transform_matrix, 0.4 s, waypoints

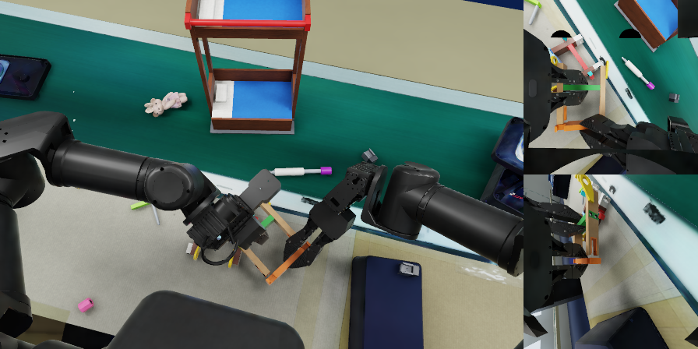R 277 -77 74, -59 40 -70, -56 -83 0, 14. L 322 17 72, 21 -14 -97, -55 -83 0, 14. Camera 126 -43 881, 38 10 -92, 25 -97 0
right matrix: 0.579 -0.561 -0.591 0.277 -0.393 -0.827 0.401 -0.077 -0.714 0.000 -0.700 0.074; gripper: 0.014
left matrix: 0.805 -0.555 0.212 0.322 -0.536 -0.832 -0.144 0.017 0.256 0.002 -0.967 0.072; gripper: 0.014

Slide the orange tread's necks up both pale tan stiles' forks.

right matrix: 0.582 -0.556 -0.593 0.281 -0.387 -0.831 0.399 -0.068 -0.715 -0.003 -0.699 0.075; gripper: 0.000
left matrix: 0.804 -0.555 0.212 0.322 -0.536 -0.832 -0.145 0.017 0.256 0.003 -0.967 0.072; gripper: 0.000
